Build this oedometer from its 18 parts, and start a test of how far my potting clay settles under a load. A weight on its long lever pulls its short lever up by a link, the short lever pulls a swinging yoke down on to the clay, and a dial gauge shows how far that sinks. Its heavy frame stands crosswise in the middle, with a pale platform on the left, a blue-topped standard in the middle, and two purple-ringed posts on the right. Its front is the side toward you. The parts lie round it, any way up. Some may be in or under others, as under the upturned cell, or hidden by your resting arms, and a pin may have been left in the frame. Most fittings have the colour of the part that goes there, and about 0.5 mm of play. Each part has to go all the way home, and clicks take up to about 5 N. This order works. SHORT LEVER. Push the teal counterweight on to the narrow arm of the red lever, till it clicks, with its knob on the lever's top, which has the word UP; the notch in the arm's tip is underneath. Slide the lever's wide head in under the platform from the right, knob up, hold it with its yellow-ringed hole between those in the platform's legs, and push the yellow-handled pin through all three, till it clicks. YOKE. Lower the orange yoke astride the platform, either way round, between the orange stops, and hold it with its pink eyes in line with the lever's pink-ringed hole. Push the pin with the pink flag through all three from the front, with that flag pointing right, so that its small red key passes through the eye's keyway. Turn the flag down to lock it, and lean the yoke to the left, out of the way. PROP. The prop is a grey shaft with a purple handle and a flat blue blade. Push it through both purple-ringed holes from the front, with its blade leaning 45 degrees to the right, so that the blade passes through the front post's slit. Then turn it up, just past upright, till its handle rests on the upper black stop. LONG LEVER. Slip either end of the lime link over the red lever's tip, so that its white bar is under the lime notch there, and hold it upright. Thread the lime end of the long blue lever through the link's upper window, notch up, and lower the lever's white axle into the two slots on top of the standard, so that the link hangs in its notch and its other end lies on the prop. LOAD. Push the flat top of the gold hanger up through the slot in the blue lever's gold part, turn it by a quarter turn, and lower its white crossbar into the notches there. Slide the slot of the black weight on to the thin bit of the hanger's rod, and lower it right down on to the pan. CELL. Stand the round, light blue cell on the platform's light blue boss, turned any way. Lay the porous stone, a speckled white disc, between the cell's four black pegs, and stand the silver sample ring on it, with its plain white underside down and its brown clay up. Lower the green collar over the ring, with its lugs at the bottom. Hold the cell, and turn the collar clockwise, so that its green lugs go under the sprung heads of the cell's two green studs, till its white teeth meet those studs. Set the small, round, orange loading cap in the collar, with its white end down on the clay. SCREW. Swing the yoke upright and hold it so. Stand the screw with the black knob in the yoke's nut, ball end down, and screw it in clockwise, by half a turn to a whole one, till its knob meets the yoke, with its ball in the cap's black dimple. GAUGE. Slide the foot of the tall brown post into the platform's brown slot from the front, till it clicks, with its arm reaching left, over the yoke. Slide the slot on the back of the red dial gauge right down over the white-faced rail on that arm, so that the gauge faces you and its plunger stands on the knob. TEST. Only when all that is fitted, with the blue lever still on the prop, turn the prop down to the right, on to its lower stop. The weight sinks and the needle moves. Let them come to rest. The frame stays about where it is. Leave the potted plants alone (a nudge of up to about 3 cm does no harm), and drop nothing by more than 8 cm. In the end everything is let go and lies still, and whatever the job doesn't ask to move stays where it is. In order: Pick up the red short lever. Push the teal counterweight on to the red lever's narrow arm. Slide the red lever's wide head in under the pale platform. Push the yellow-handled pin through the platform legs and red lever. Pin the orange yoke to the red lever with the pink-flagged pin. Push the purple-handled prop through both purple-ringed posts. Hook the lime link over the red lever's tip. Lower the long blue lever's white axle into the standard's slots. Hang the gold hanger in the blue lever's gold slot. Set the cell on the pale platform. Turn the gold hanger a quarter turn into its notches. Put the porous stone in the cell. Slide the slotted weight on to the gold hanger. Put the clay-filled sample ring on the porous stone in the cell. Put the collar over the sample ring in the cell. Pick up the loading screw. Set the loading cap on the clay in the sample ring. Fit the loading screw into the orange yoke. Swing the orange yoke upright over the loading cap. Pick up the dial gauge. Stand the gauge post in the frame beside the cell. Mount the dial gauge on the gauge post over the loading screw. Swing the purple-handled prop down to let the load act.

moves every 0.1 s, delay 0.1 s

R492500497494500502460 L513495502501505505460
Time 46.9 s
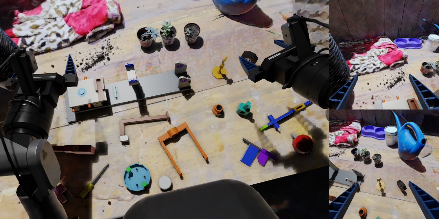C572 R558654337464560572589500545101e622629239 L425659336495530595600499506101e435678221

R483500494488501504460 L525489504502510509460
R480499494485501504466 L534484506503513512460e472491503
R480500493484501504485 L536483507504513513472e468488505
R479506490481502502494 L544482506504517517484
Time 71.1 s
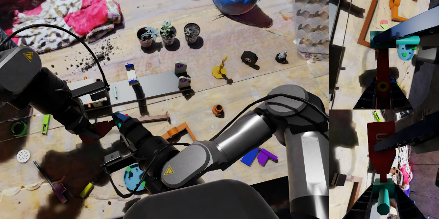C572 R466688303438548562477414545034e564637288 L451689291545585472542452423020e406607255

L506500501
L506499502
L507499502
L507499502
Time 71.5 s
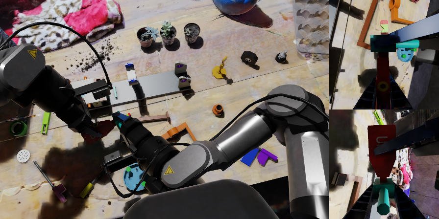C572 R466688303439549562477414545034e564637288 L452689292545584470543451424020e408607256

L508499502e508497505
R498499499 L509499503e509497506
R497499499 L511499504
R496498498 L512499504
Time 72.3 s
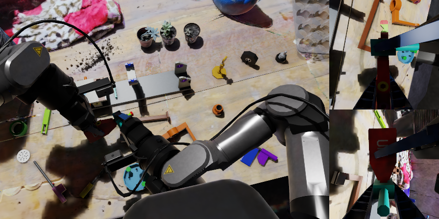C572 R466688304439549562476414545034e564637288 L454690293544585470543451424020e410607258

R499499499
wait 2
R499499500500500501514
R499499500500500501513
R500500500500500500511
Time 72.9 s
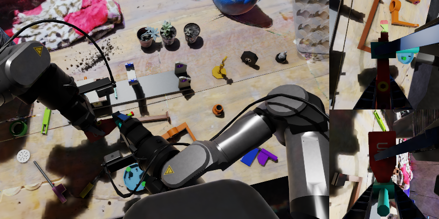C572 R465688303438548562477413544039e564637288 L454690293544585470543451424020e410607258

R503504500
R502503500
R501502500
R501502500
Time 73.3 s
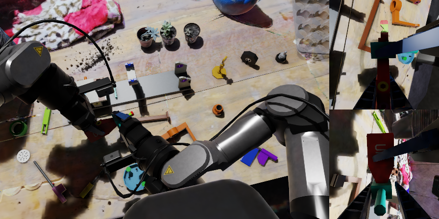C572 R465688303438548562477413545045e564637288 L454690293544585470543451424020e410607258

R505498494500499499500 L500501499500499500490
R509493487500498499500 L501501499500497500490
R510491484498497503500 L501501498500496500490
R510492485497496507500 L501502497500495500490
R510498489493498514500 L502502497500494500490
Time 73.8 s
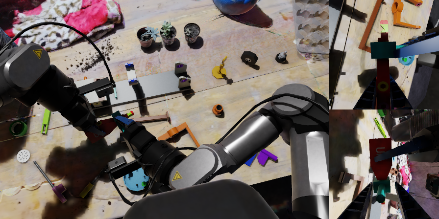C572 R468684298434547559478413545045e568636287 L455690293545585472546451426020e409606257

R509501493490499521500 L502502497500494500490
R511504495489500522500 L502502497500494499490
R513506496488501521500 L502502497500494499490
R511504497487501521500 L502502497499494500490
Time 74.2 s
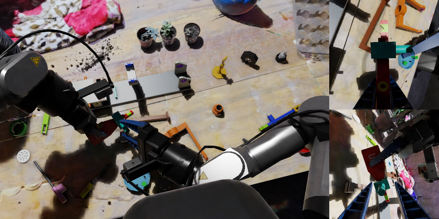C572 R470683294420532551503418556045e583641281 L455691292547585476552451430020e406605255

R511504498487501521500 L502501497499495500490
R511504498487502521500 L502501498500496500490
R511504498487503520500 L502501498500496499490e492503493
R508504499492502511500 Le494504495
